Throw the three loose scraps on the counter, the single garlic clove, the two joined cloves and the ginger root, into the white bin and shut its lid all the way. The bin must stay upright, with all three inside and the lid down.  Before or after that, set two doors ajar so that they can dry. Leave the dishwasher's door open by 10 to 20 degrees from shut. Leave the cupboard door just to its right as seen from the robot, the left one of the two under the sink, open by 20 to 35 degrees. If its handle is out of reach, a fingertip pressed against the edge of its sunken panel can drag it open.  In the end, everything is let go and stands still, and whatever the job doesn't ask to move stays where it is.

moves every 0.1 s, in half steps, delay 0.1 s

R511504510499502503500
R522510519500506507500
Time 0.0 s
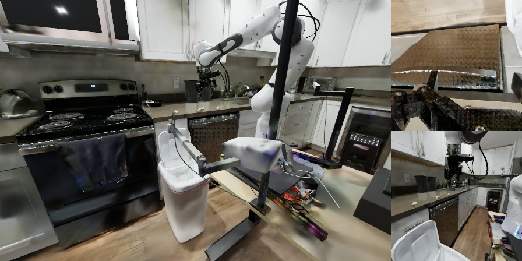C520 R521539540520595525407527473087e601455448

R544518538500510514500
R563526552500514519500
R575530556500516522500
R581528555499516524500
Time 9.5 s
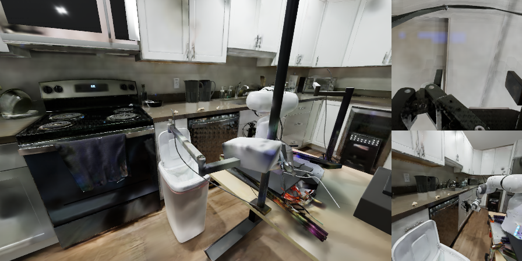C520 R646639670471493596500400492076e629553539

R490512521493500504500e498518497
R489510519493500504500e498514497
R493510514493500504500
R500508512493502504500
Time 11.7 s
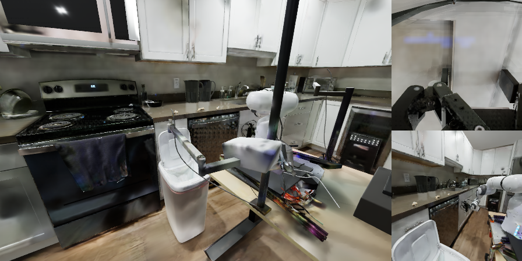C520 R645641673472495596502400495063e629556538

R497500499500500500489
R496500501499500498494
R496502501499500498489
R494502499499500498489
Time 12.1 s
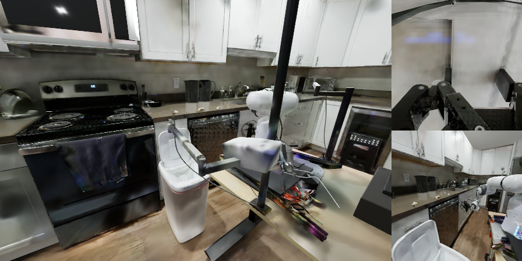C520 R645641673472494596502400495057e629556538

R494502499499500498460
R494502499499500498460
R494502499499500498460
R494502499
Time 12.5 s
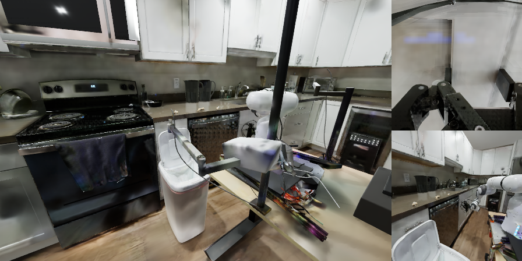C520 R645641673472494596502400495057e629555538

R494502499
R494502499
R494502499
R494502499
R494502499
R495502496
R497502492499502498490
R501502483499506498490
R506502472499510498490
R510502460499512498490
R513502451500514500490
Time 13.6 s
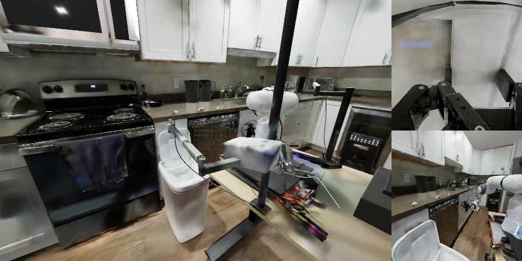C520 R645641672476495597501400496057e629552539

R513502444500516500490
R513502439503514501490e537446495
R509502444503512501490e541456490
R507502445504510502490
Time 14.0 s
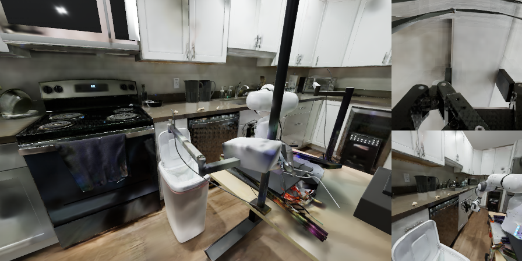C520 R647641668484497599500400497057e630545540

R505502449504506502490
R503502453504506502490
R502502456505506504490
R499502462505504504490e533490485
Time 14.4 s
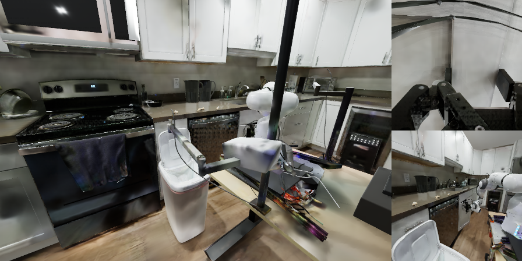C520 R648641664488498599499400498057e633541539

R500502464507504503490e537492483
R499502465507506503490
R499502469507502503490
R498502475507500503490
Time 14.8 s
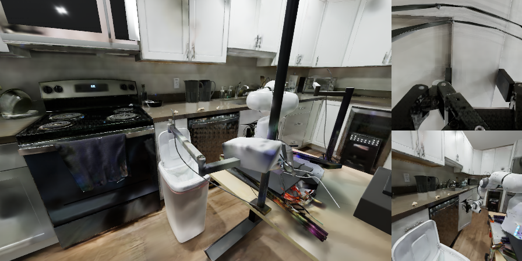C520 R648641661491498600499400498057e635539538

R497502478507498503490
R497502481507498503490
R498502482507498503490
R496502483507498503490
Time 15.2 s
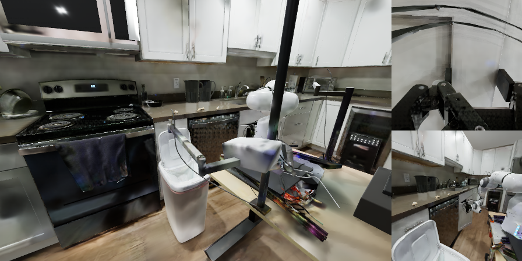C520 R648641661492498600499400498057e635538538

R497502485507498503490
R497502485507498503490
R497502485507498503490
R497502485507498503490
R497502485507498503490
R497502485507498503490
R497502485507498503490
R497502485507498503490
R497502485507498503490
R497502485507498503490
R497502485507498503531
R498502487507498503531
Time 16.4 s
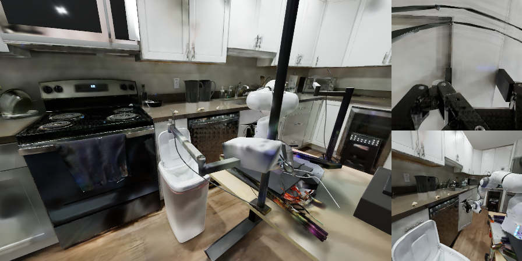C520 R648641660492499600499400499057e635538538

R498502487507498503531
R512494492509500503522
R529482500511502502513
R534482504511504502500
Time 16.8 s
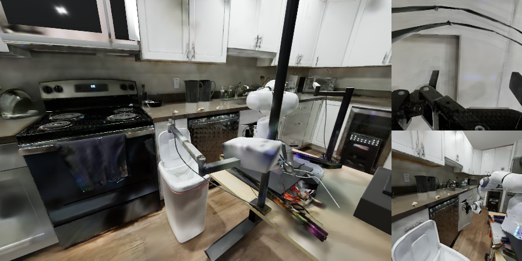C520 R644643658489499599500400499086e635538538

R529488505508504502500
R518496505
R504502507
R495504508
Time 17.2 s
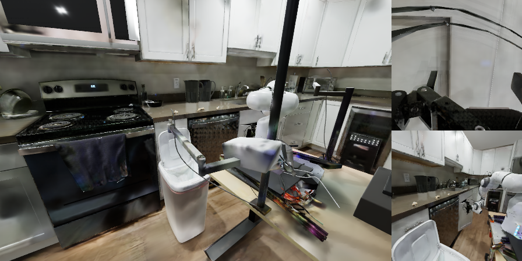C520 R649640658491495599501400495087e638539537

R494504506
R495502503
hold
R499500491
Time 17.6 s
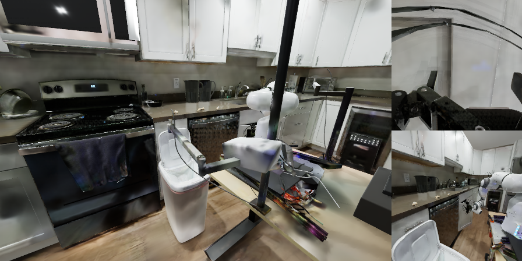C520 R648641658491494599501400494087e638540537

R500500478
R497490462496496493500
R494478447493494490500
R486444442486488478486
R478410445480482470486e501344487
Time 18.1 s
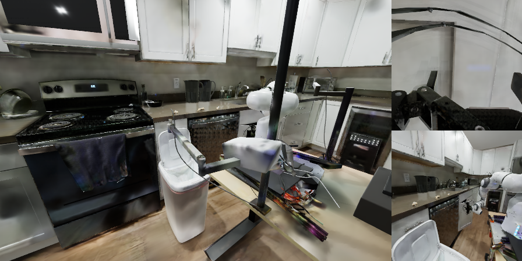C520 R647641656489495599498400495086e638538537

R470382450476478463479e486310483
R467370450471476459489
R464370445467476457480
R461374440465476454489
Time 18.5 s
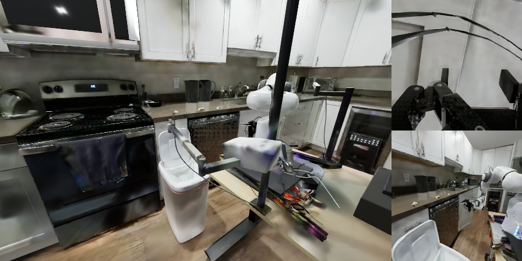C520 R643628653478503598482402499063e637521535

R457378437467476453480
R456380436468476454489
R457382435469478453480
R461384432471478455490
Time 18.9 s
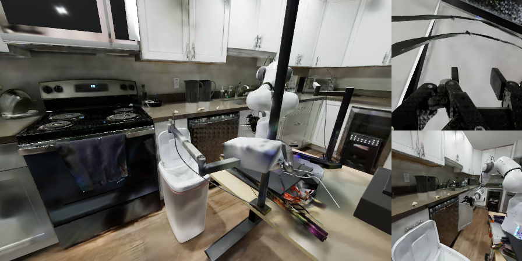C520 R637611650468521592460409507043e630498531

R461390432471478455481
R459394434472478456491
R455404434473480458484
R450412435474480460493
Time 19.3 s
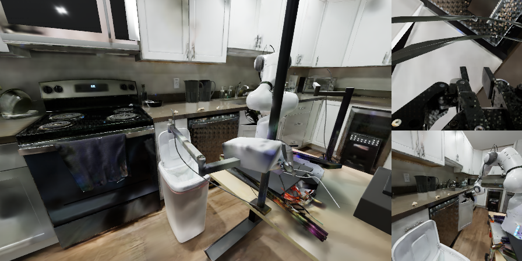C520 R629594645462542582435424509022e620481522

R442426433475480461488
R439436432475478461494
R435448433478478462491
R431456435478478462500
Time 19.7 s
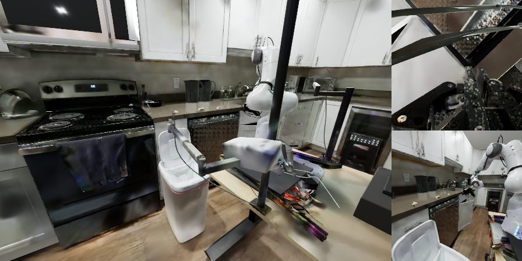C520 R620586640461556573422438505009e613472515

R427468435480478463494
R422476436482478464500
R445482445485486474500
R445488448486486475500
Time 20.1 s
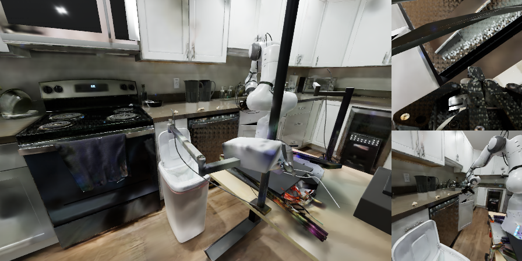C520 R608583634462569561411454497002e606467510

R443494446488486474500
R452496452490488478500
R442500452490488478490
R438504452489486476498
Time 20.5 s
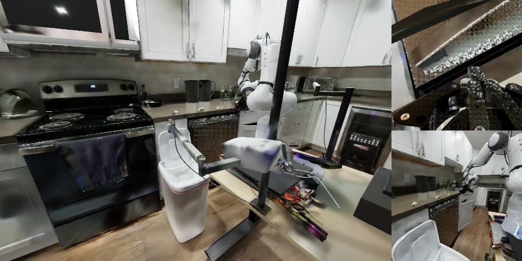C520 R596585629464578552407466487002e601466508

R439506454489486476498
R434508454491486475500
R432510454492484477500
R434510454494486476500
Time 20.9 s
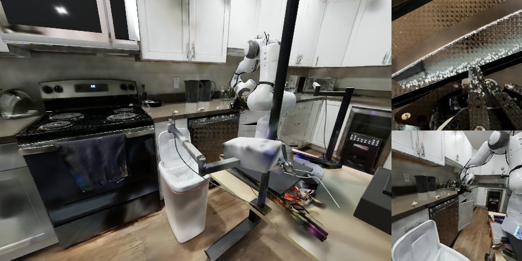C520 R584589625468584543406477476000e597466507

R434512457494486476500
R434514457494484476500
R439514461492486477500
R444514465495486477500
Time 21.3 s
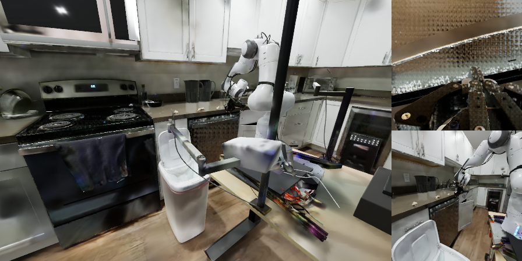C520 R572592620473589536407485466000e593466507

R453514471496490479500
R461512477498492482500
R472510483497494485500
R481506486498498487500
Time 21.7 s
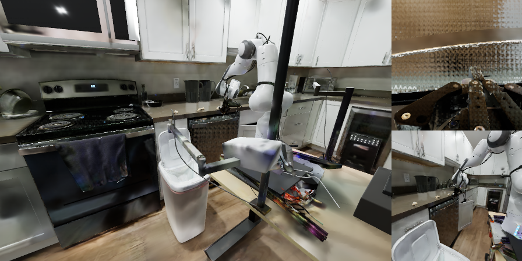C520 R561596615479593530411494456000e587466506

R496500493499502491500
R497498495500502493500
R497496495
R495496496499502496500
